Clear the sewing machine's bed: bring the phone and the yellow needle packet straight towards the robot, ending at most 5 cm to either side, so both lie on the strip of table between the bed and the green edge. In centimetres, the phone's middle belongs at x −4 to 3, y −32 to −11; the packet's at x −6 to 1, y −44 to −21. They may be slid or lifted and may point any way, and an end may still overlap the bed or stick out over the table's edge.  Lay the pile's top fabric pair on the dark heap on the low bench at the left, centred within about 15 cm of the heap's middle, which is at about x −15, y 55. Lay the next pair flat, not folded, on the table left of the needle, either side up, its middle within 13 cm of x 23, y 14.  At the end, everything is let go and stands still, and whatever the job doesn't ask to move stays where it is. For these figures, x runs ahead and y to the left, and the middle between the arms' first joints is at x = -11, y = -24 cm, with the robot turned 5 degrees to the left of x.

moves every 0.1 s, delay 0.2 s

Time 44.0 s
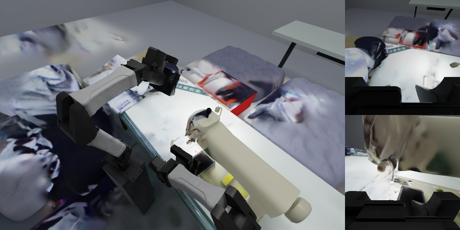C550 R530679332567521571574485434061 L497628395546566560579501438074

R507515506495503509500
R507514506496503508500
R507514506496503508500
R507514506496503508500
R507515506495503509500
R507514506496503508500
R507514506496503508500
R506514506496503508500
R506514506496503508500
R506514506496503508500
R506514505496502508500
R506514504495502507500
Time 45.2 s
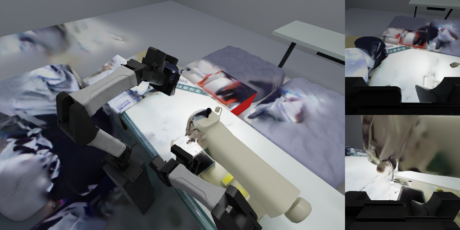C550 R530679333567522571574486434061 L497628395546566560579501438074

R505514504495502507500
R506514504496502508500
R505514504496502508500
R504517498493502506488
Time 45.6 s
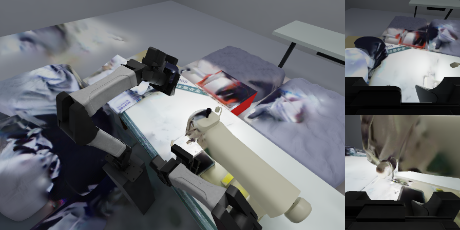C550 R530679333567522571574486434061 L497628395546566560579501438074

R502520493491501505488
R500525488490501507486
R497531483488500508494
R496532481486500508494
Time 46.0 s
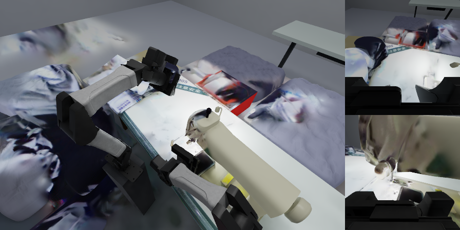C550 R531679333568522570573485434045 L497628395546566560579501438074

R494534479485499508500
R487534470484497508500
R481535460483495508500
R478535454482494507500
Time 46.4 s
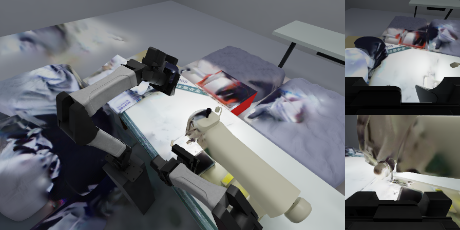C550 R531679333568521570573487433041 L497628395546566560579501438074

R473535448482493506500
R469535443481492505500
R467535439480491505500
R470535444478492505500
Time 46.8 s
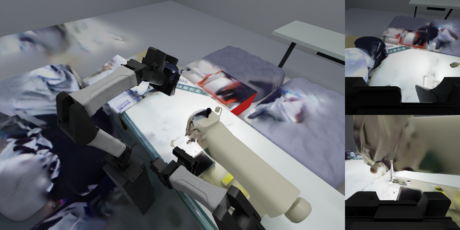C550 R530678330567520572574492433040 L497628395546566560579501438074

R471535443478492506500
R472534443478493506500
R471533440479493507500
R470533438479493507500
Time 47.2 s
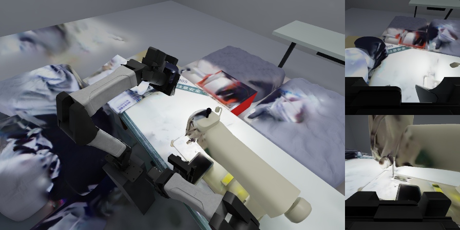C550 R526678324563519575577490437040 L497628395546566560579501438074

R470532438480494507500
R470532438481494508500
R472531439482495508500
R473530440483496508500
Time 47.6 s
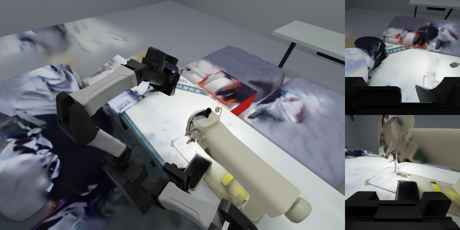C550 R520679316559520579581488442040 L497628395546566560579501438074

R473530440482497509495
R473528441483497509495
R478528449484498509500
R483528457484500509500
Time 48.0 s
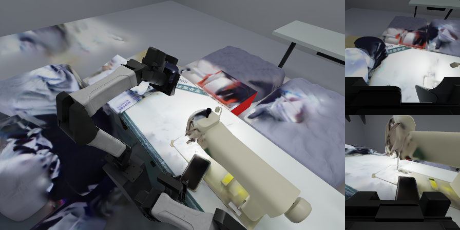C550 R516679308554520582584487447037 L497628395546566560579501438074

R490517470488500506500
R494506479492500504500
R496497484493500503538
R499487489495501502538
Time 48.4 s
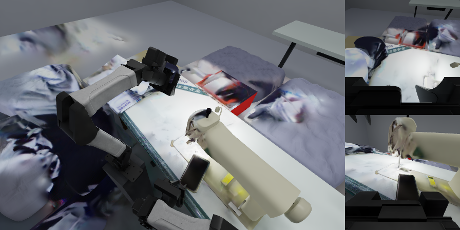C550 R513679304552521583585486450036 L497628395546566560579501438074

R499480489495500502526
R500474490495501502500
R497465491496501507500
R496457492496502512500
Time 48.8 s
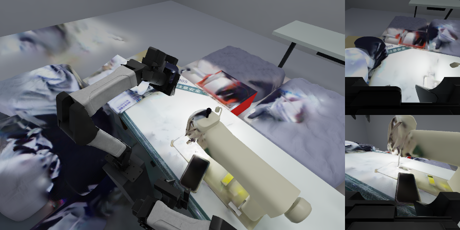C550 R514680303553523582585485450074 L497628395546566560579501438074

R495449494497503517500
R496445495497503520500
R498456496498502515500
R500471496498501509500
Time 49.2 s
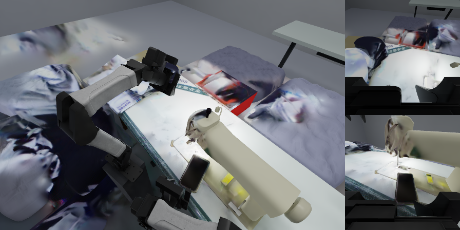C550 R513674302552531580585491448074 L497628395546566560579501438074

R500484496498500504500
R500490495497499502500
R500489496
R500488496
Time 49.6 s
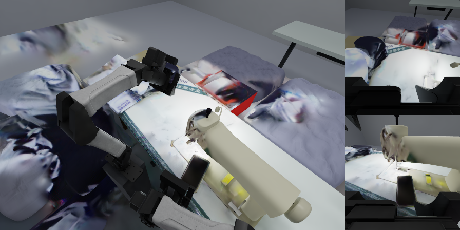C550 R513667302551536578584498446074 L497628395546566560579501438074

R499487497
R499486498
R499489499
R499494499
